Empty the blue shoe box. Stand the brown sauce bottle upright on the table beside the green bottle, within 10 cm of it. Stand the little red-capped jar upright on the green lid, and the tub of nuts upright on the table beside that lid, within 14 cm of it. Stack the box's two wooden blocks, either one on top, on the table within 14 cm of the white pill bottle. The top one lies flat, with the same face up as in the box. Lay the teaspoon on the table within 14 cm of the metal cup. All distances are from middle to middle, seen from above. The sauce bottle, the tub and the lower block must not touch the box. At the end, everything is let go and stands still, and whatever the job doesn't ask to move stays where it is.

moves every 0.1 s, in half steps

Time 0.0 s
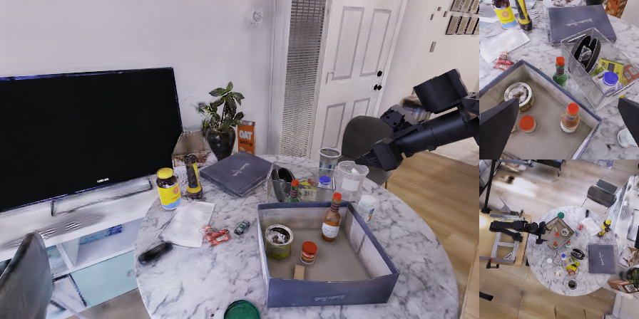C527 R577568383446563556573502568086

R500522503499504498474
R498546507496506498474
R499584514493512495487
R498606520492516494508
R497620521492518494500
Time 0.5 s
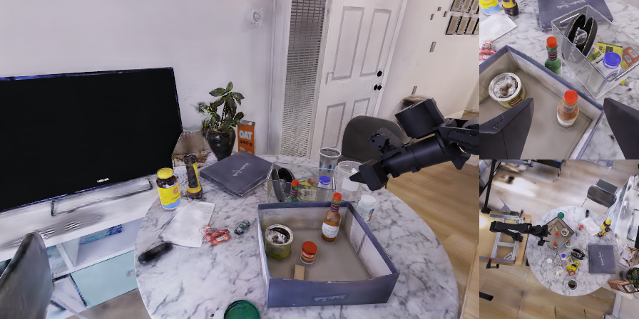C527 R577586386454568557579502561060

R497618521493516495500
R497596518495514497500
R496576514495512497500
R498538507499506498500
R498514501
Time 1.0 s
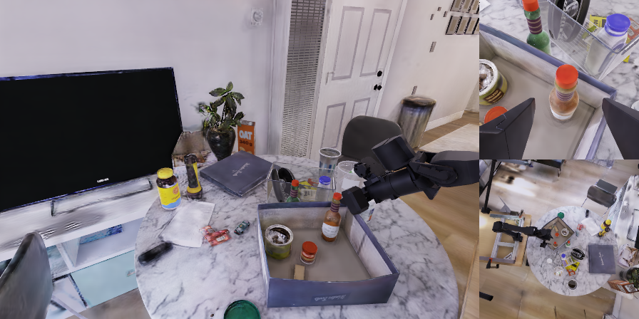C527 R577605388462571559585501553058

R500498500
hold
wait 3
R489516515
R480532530499500498500
R476542533
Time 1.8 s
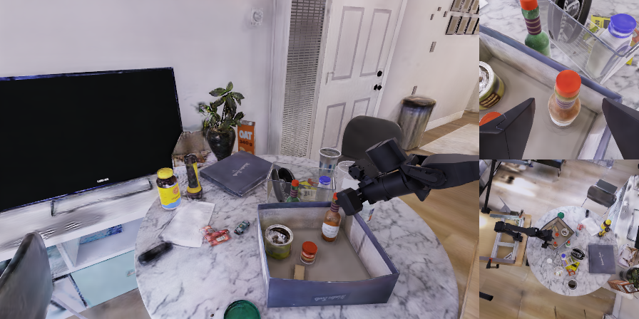C527 R575609392462572559585501553058

R477542535
R483532527
R488520520
R495508509
R497504503
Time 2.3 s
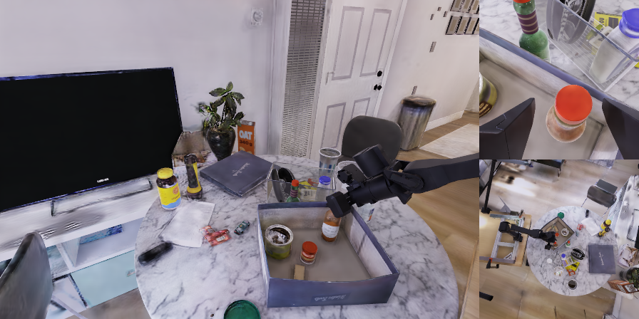C527 R572614397462572559585501553058

hold
hold
R500502500500500500460
R500500500500500500460
R500502500500500500460
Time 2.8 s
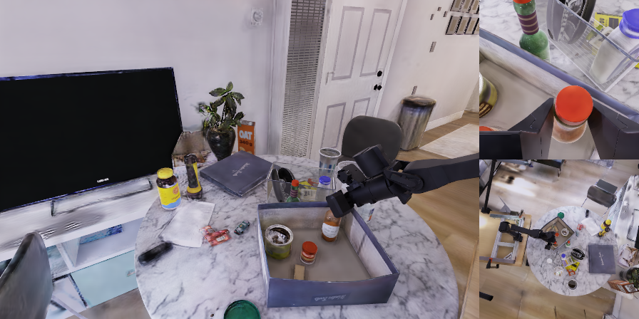C527 R572614397462572559584501554024

R500500500500500500476
R502500499500500500478
R500502500500500500478
R500502500500500500478
R500500500
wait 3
R502476499
R502450499
R499408493498502501490
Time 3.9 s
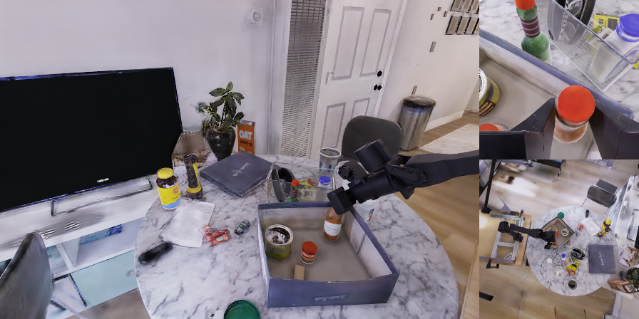C527 R572609396463573558584501554023

R495378488
R493362485498504504490
R493360485497506503490
R491356492497508503490
R489358499498508504490
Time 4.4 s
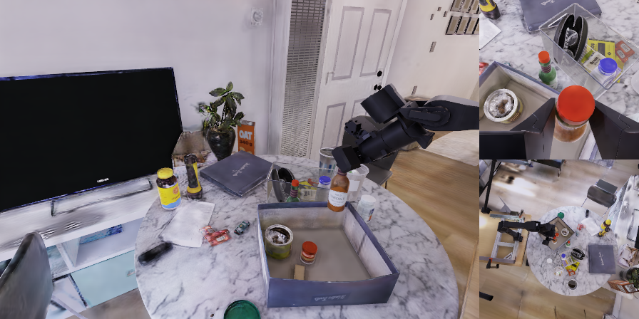C527 R569576394465574557587503550023

R484380524500510506490
R480398545502510506490
R477444566504510505490
R478478576507508505490
R479530578507508502490
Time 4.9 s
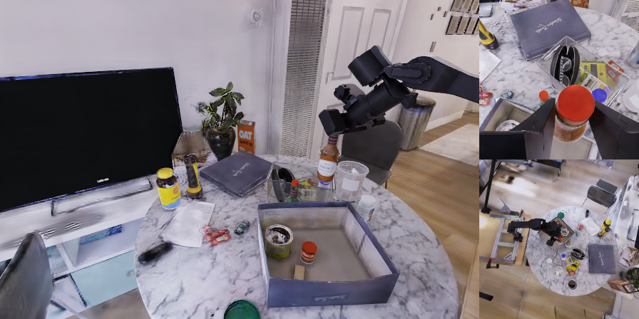C527 R564562408468572562591505542023

R478564570506508500490
R483598551503506500490
R487614537502504499490
R491614521500504497490
R493604514
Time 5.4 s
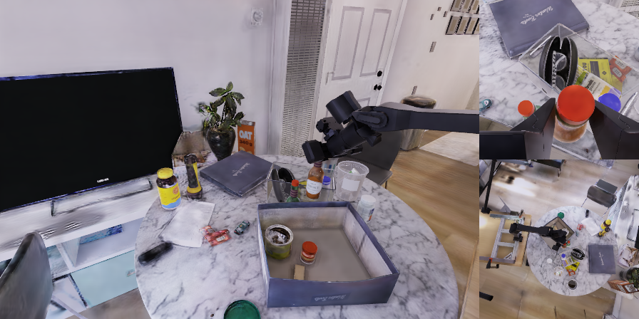C527 R561589418472572564592502538023

R495600507
R495596507502500499490
R498578504
R497560503
R497528503
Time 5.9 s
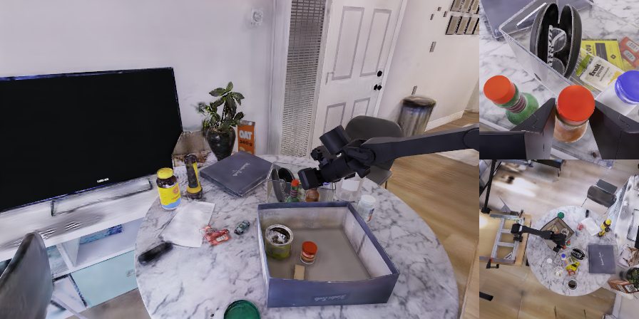C527 R561610418473572564593501538023

R498506501
R498492501
R498492501
R498492501
R498492501
R498494501
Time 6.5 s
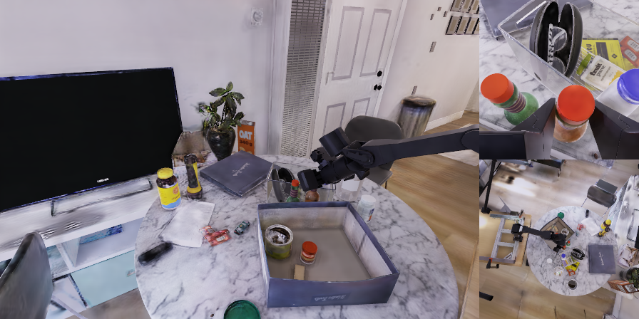C527 R561610419473572564593501538023

hold
hold
hold
hold
R499512498
R499526498
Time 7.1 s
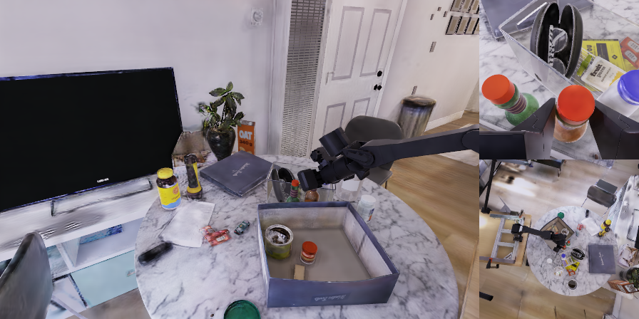C527 R560611419473572564592501538023

R500530500
R501528502
R501518502
R500512500
R500506500
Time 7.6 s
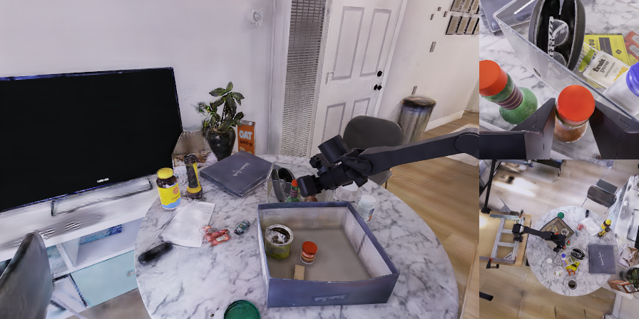C527 R560615418473572564592501538023

R500504500
hold
R500504500
hold
R502502499500500500540
R502502499500500500540
R507490486500500500540
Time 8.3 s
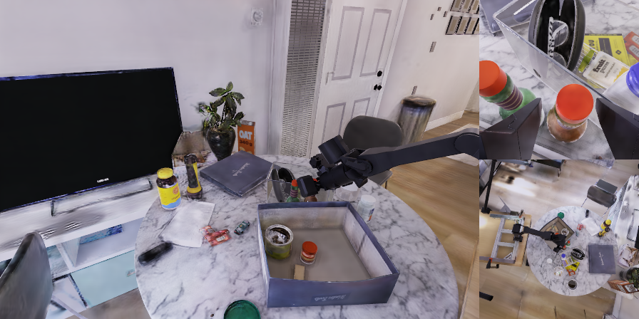C527 R561615418473571565592501538057

R509474474500500500523
R512470456496496495500
R515474443492494491500
R505502428485482482500
R491526421478474474500
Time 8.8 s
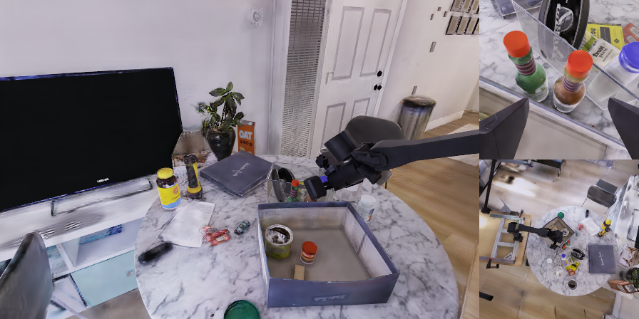C527 R562611405474578557589496545069

R479544416473464468500
R474548413470460468500
R468550412468458472500
R466552413468456475500
R467550420472456479500
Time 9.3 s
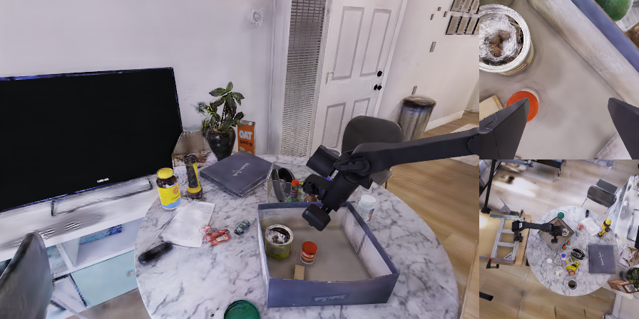C527 R555622384481595526566493575069

R471546425472458482500
R477536441477466488500
R483530454482474491500
R491516476491486495500
R498506491496496498500
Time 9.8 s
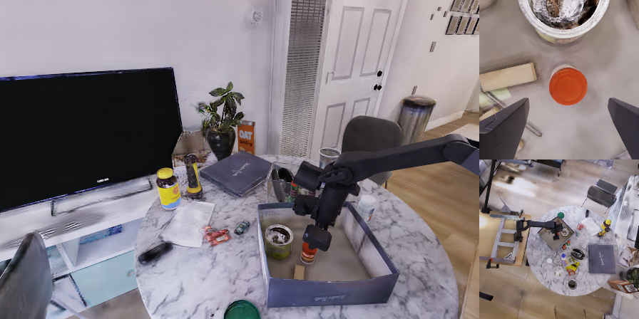C527 R551629373485599507547501588069

hold
hold
hold
hold
R500518503
R498536504
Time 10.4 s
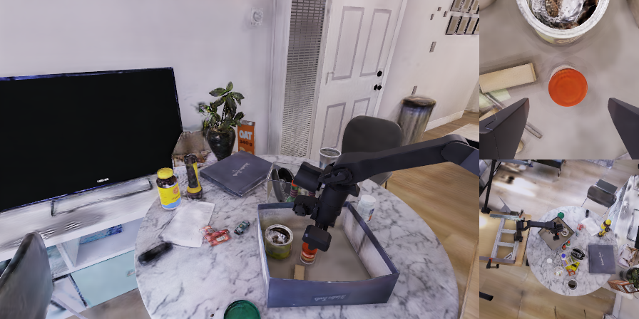C527 R551631373485599507547501588069

R495550504
R494554505
R494548505
R494542505
R494528502
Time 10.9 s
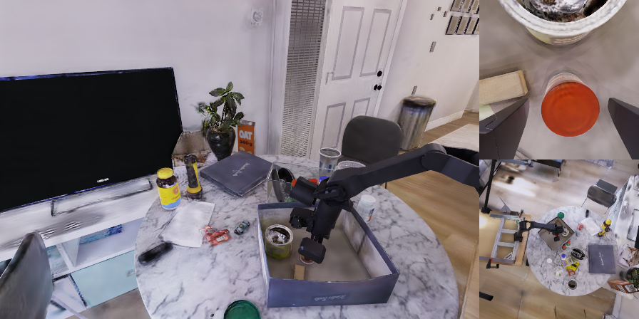C527 R550642374485599507548501588069

R496520501
R499510498
R500506500
hold
hold
hold
